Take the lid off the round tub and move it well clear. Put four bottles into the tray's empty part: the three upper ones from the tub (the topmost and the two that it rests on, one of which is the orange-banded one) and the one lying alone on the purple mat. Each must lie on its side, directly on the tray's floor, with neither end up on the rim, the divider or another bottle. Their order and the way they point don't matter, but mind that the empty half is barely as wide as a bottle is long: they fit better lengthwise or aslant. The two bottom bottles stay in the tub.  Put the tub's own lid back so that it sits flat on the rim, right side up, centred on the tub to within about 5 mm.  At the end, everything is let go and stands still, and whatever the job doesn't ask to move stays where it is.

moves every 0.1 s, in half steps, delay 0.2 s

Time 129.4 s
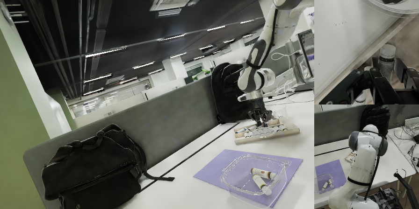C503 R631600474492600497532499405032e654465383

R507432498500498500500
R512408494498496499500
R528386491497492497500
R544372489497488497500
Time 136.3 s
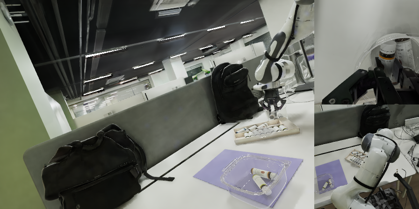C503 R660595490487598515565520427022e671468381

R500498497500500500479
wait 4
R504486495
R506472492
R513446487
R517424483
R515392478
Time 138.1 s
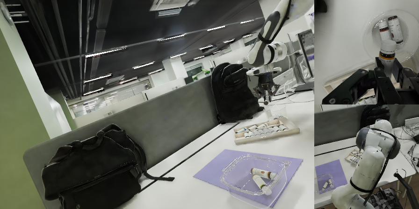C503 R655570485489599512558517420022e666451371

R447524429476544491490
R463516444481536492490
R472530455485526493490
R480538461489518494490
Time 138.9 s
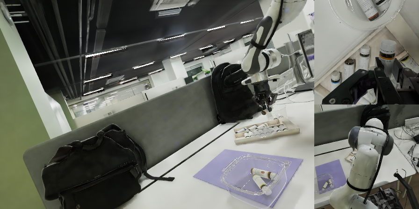C503 R642579470493600499537502407022e658449372

R495544503500508497490
R495540506500508497490
R497536507500506497490
R498528509501506496490
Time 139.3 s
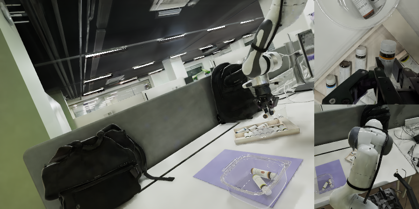C503 R641584468493600498535500406022e658451373

R498526509501506496490
R498526509501506496490
R498526509501506496490
R500526510501504496490
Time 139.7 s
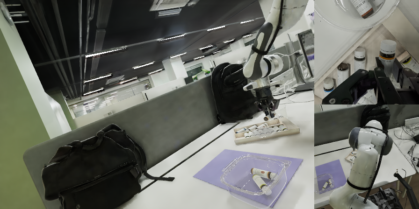C503 R641587467493600497533500406022e658452374

R500524510501504496490
R500518510501504496490
R500514513501504496490
R500512513501504496490
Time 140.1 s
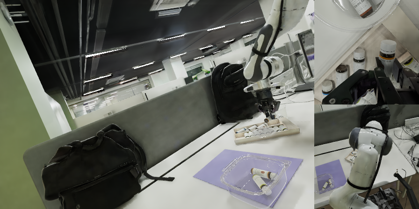C503 R640589467493600497533499405022e658453375

R502510514502504494490
R502510514502504494490
R500510513
R500508510
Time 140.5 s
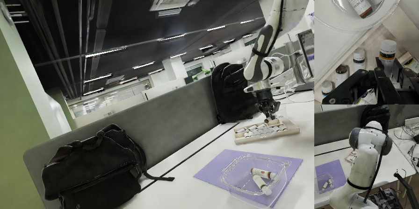C503 R640590467493600497532499405022e658454375

R501504508
R503502505
R503498503
hold
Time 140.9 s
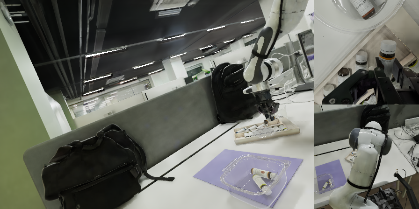C503 R640591468495600498531499405022e657455376

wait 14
R500510497497498503490
R498520499496498505490
R498528499496498505490
R498536499498498506490
R500530503
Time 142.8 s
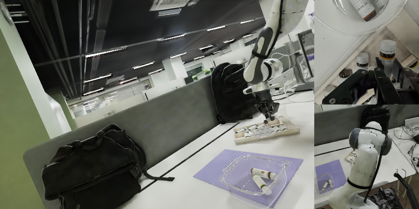C503 R641592469495600498531499405022e657455377

R501530506
R501526511
R502522514
R502524517
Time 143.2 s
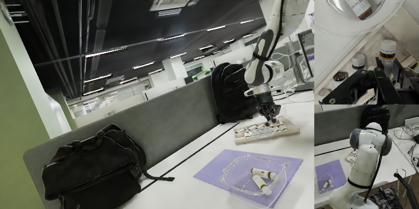C503 R640595467495600496530498405022e658457378

R501524518
R502526517
R502526517
R503526515
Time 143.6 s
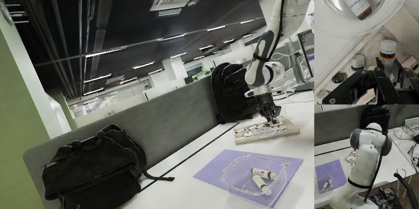C503 R640596467494600496530498405022e658457378

R503524515
R503522515
R503518515
R503516515
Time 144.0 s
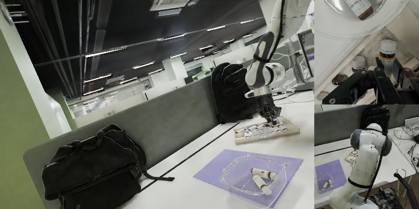C503 R640598467494600496530498405022e658458379

R505516517
R505514517
R504514514
R504510511
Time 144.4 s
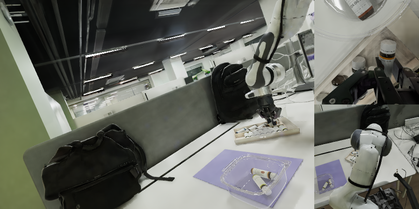C503 R640598467494600496530498405022e658459379

R504506508
R502500504
hold
hold
